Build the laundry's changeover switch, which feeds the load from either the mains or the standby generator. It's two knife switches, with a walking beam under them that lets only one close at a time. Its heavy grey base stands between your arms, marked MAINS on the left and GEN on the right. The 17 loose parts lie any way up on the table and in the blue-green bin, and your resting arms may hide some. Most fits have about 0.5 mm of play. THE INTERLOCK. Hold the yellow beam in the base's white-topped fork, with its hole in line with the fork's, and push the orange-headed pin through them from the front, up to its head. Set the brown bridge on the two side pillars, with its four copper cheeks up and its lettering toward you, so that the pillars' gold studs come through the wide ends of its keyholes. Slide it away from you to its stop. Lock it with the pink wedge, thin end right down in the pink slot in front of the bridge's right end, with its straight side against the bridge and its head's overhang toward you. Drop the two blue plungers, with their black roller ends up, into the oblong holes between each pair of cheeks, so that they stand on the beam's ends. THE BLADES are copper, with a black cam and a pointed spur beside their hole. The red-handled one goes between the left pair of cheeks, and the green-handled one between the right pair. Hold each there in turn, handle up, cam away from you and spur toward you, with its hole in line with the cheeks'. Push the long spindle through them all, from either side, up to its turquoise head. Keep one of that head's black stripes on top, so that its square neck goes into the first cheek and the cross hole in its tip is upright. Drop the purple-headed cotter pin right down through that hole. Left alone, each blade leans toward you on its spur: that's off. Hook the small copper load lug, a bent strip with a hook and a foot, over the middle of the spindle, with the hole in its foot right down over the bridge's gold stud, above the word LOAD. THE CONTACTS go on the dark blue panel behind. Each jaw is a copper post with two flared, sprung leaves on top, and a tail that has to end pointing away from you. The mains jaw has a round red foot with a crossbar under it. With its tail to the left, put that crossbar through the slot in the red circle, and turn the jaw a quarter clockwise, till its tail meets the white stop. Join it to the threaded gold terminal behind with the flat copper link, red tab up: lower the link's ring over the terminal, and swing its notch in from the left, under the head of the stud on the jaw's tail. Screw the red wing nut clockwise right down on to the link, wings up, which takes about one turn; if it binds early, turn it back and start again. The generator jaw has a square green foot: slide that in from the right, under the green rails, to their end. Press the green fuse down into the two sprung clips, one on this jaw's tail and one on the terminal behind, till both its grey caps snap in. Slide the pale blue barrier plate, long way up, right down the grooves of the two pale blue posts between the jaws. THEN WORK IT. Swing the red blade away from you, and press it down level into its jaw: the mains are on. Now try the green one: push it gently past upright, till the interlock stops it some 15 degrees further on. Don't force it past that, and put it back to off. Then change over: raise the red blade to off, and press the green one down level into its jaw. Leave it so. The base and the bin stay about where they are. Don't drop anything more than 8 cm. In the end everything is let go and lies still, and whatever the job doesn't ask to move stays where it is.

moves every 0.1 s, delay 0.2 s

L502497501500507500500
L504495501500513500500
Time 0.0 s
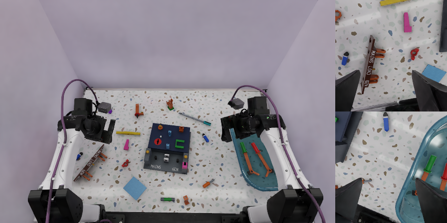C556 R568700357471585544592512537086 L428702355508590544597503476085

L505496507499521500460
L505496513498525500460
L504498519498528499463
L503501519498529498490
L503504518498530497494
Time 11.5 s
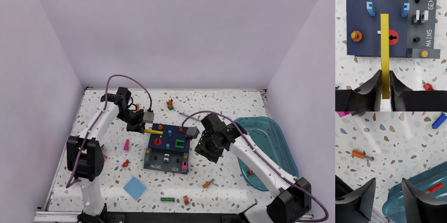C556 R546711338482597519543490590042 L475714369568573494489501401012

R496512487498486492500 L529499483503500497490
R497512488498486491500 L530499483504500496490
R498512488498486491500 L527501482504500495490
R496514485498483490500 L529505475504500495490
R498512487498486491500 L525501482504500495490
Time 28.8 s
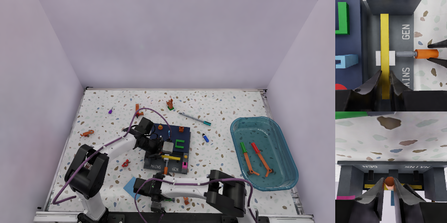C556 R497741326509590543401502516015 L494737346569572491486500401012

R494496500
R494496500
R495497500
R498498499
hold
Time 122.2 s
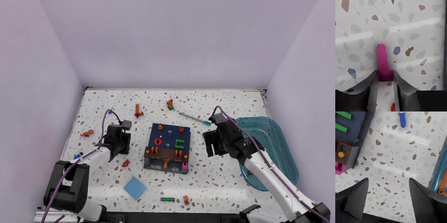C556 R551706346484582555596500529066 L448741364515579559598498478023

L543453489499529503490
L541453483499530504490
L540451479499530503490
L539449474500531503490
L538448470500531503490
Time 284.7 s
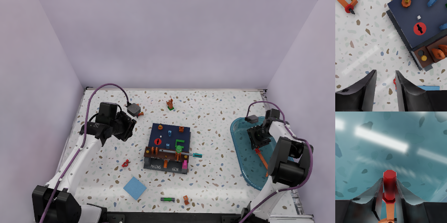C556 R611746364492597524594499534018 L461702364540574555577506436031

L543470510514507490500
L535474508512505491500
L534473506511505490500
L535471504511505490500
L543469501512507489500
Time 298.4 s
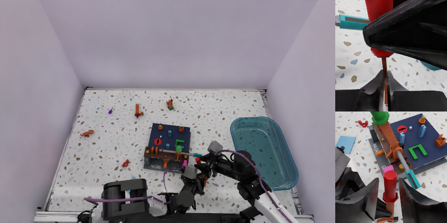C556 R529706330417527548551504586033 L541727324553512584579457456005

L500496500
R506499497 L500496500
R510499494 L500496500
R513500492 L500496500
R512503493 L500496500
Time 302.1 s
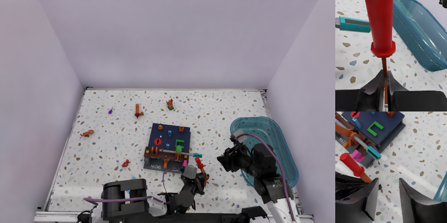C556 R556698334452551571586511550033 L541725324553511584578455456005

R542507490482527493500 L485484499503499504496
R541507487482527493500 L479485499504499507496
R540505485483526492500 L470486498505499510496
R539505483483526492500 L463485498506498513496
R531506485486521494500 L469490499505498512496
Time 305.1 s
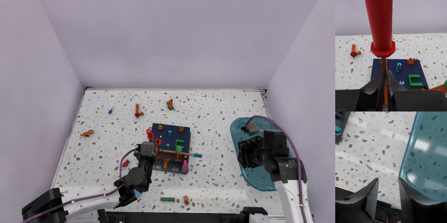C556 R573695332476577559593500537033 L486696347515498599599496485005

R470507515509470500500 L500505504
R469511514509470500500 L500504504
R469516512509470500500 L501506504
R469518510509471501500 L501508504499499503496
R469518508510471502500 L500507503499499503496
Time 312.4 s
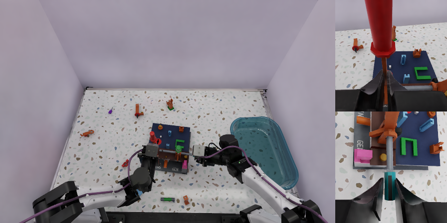C556 R530720342421552533514464592017 L486702349514500599599501486005

L498502499
L498502498
L498503498
L498504498
L498504498
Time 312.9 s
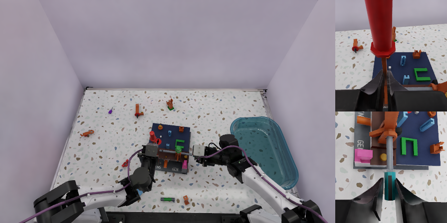C556 R530720341421552532514465592017 L486701349513499599599500487005

L499503499
hold
hold
hold
L501501499
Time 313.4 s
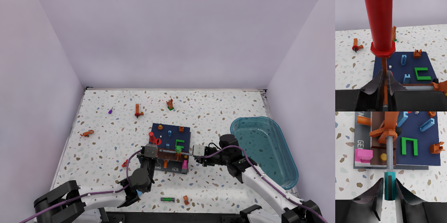C556 R530720341421552532514465592017 L485702348513499599599499487005

L501502498
L501502498
L501503498
L502502499
L502502499
L502502499
L501502499
L501502499
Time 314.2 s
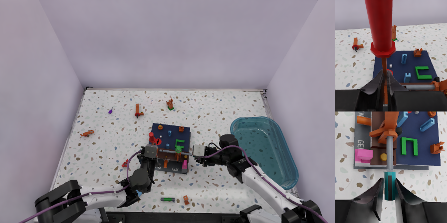C556 R530720341421552532514465592017 L485703348513499599599500487005

L501502498
L502502499
L502502499
L502503499
L501504499
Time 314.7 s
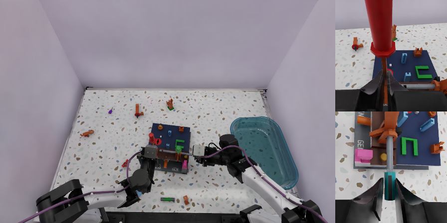C556 R530720341421552532514465592017 L485704348513499599599500487005

L501505499
L501505499
L502504499
L502504499
L502504499
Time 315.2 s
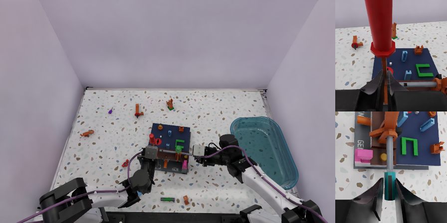C556 R530720341421552532514465592017 L485706348514500599599500486005

L501504499
L501502499
hold
L502499499
L501499499
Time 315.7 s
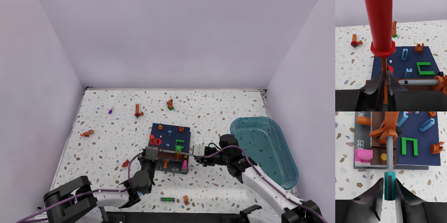C556 R530720341421552532514465592017 L485708348513499599599500487005

hold
hold
R499500497496499501490
R499500494492498502490
R498500492491498502490
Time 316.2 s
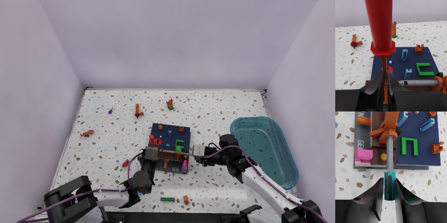C556 R530720341421552532514465592017 L485708348513499599599500487005

R498500493486498503490
R497500492482498504490
R498500492478498505490
R498500491476498505490
R499501493478499505490
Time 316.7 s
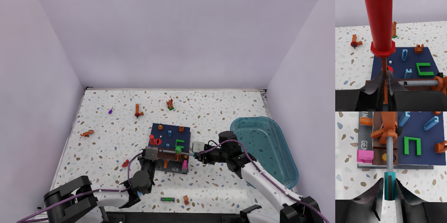C556 R529719341421555525514476596017 L485708348513499599599500487005

R499501496481500504490
R500502497485500504490
R500501497489500503490
R501501497492501502490
R501501497495501502490
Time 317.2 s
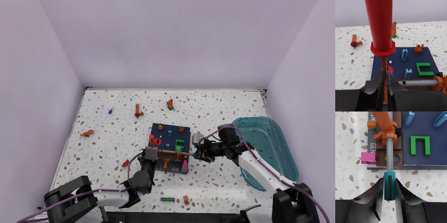C556 R529719342419557514514495599017 L485708348513499599599500487005

R501501497495501501490
R501501497496501501490
R501501497496501501490
R501501497497500501490
R501501498497500501490
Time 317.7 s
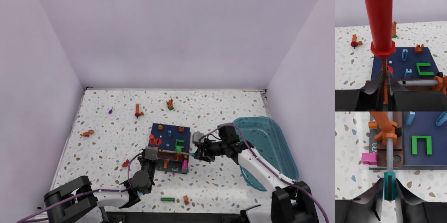C556 R529719341419557514515497599017 L485708348513499599599500487005

hold
hold
hold
hold
hold
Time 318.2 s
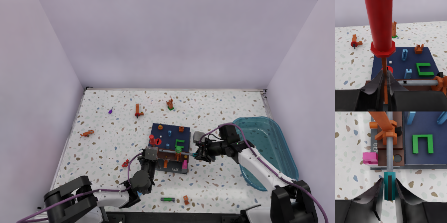C556 R529719341418556512515500599017 L485708348513499599599500487005

R498500500 L501500500500501501496
R497500500 L502499499
R496500501
R497500502
R496500502
R496500502
R495500502
R495500502
R494500502
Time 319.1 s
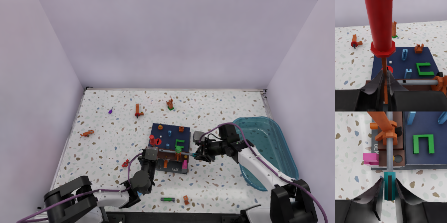C556 R529720341418556512516502599017 L485708348513499599599500487005

R494500503
R493500503
R493500503503500500490
R493500503503500500490
R493500503503500500490
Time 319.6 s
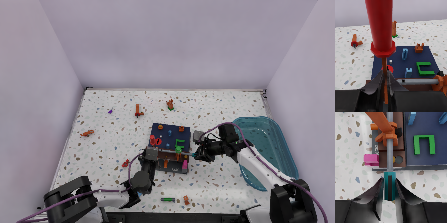C556 R528719341418556512516503599017 L485708348514499599599501486005

R493500504504500500490
R493500504504499499490
R493500504504499499490
R492500504504499499490
R493500504504500499490
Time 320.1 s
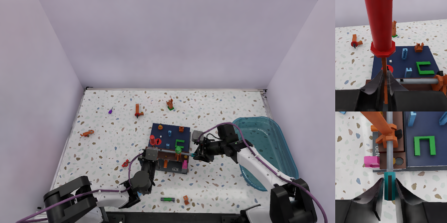C556 R528719341418556512516504599017 L485708348514500599599501486005

R493500504504500499490
R493500504504500499490
R493500504504500499490
R493500504504500499490
R493500504504500499490
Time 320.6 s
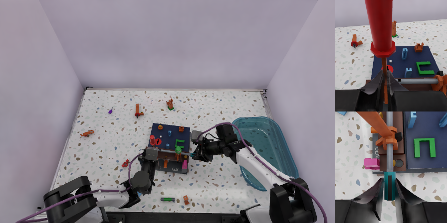C556 R527719341418556512516503599017 L485708348514500599599501486005

R492500504504500499490
R492500504504500500490
R492500504503500500490
R492500504503500500490
R489500504503500500490
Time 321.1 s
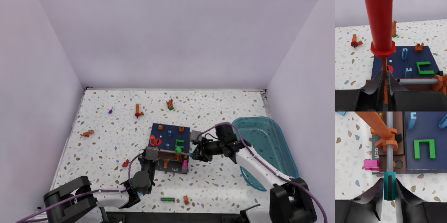C556 R526719341418556512516502599017 L485708348514500599599501486005

R487500504503500500490
R500500500500500500490 L500500500
R500500500
hold
hold
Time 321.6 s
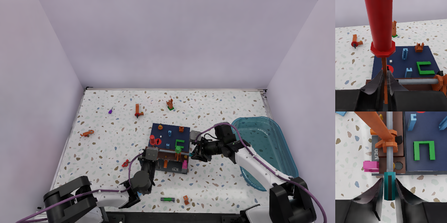C556 R525720342418556512516502599017 L485708348514500599599502486005

R501500500502499500490 L500499500
R503500500503499500490 L501497501502501498496
R502500500503499500490 L501497501502501498496
R501500499503499500490 L501497500502501498496
R500500499503499499490 L501499500
R500500499503499499490 L502499501
R500500499503499499490 L501499501
R500500500503500499490 L501498500
L501498500
R499500501 L501499499
hold
R498501501 L501500499
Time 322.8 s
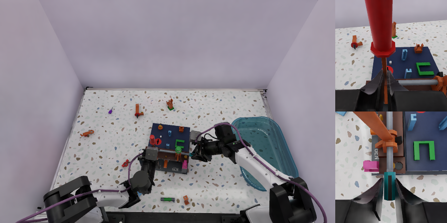C556 R526719341418556512515501599017 L485707348514499599599501486005

R497501501 L501501499
R496501501 L501502500
R496501501 L501502500
R496501501 L500504501
R495501501 L501503500
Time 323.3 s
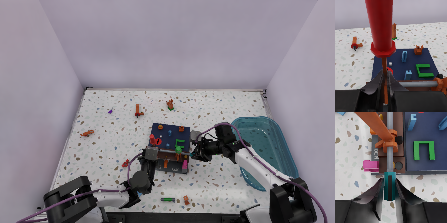C556 R526719342418556512515501599017 L485707348514497599599500486005

R495501501 L501503500
R494501501 L501504499
R494501501 L501503499
R495501501 L502504498
R500500500 L500500500500500500496
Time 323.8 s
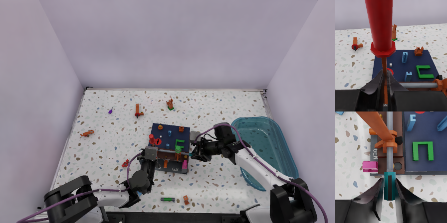C556 R525719342419556513515499599017 L485706349513497599599500487005

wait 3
R501500500 L500501499
R502500500 L500503499
R502500500 L501504499499501500496
L501506498
L501507498
L501508497
L501508497
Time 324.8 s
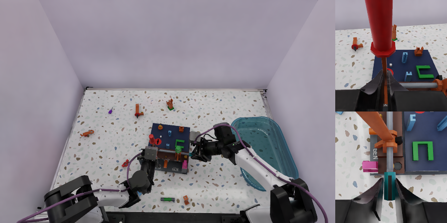C556 R525720342419557513515499599017 L485706349513497599599500487005

L501508497
R501500500 L502508498
R499500499 L502508499498502502496
R498500499 L502508498498502502496
R498500499 L501507498498502502496
